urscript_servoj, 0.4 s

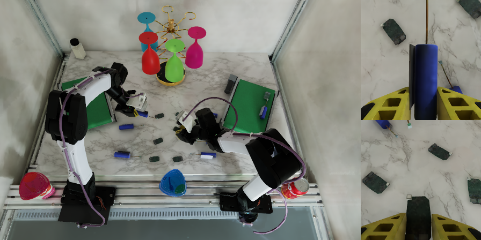R joints 37 91 34 16 -20 -16, 280 -35 57, 38 69 -62, 88 -48 1, 23. L joints -10 112 84 -60 28 94, 348 156 78, -7 -48 -88, -96 26 -6, 22. Camera -175 -30 946, 49 0 -87, 4 -100 3
servoj([0.6446, 1.5882, 0.5979, 0.2707, -0.3498, -0.2851]) # right
rq_move(191) # right
servoj([-0.1693, 1.9531, 1.4640, -1.0523, 0.4885, 1.6448]) # left
rq_move(195) # left

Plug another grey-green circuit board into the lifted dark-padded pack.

servoj([0.6378, 1.5805, 0.6667, 0.1990, -0.4565, -0.3440]) # right
rq_move(255) # right
servoj([-0.2317, 1.9970, 1.4865, -1.1162, 0.5029, 1.6450]) # left
rq_move(255) # left
